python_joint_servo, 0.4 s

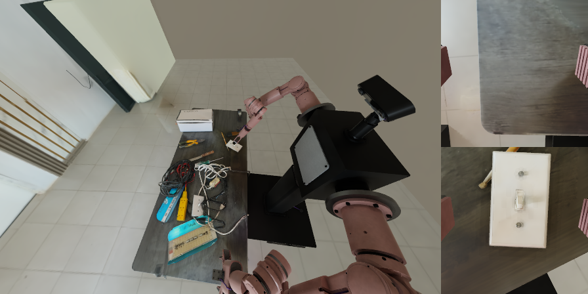R joints -46 80 63 -123 24 141 82, 348 -271 107, 33 -17 -93, -46 -89 -1, 81. L joints -111 -73 102 -139 -31 136 -50, 382 450 119, 24 3 -97, 1 -100 -3, 81. Camera 390 376 865, 7 -60 -80, -99 -12 0
right.servo_j([-0.806, 1.392, 1.094, -2.140, 0.422, 2.465, 1.438])
right.gripper.move(0.081)
left.servo_j([-1.930, -1.282, 1.776, -2.433, -0.538, 2.373, -0.873])
left.gripper.move(0.081)

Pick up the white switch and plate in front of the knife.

right.servo_j([-0.848, 1.393, 1.016, -2.102, 0.383, 2.394, 1.505])
